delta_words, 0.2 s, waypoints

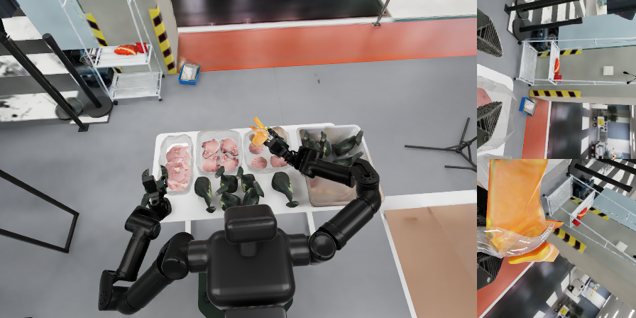R 129 1106 776, -46 30 84, 65 -53 55, 26. L -421 1092 565, -30 27 92, 95 1 31, 57. Camera 1374, -1 87 49, 100 1 0

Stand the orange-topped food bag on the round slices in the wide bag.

R right 3 down 35 near 1 tipaway 0 close 26 L right 0 open 1
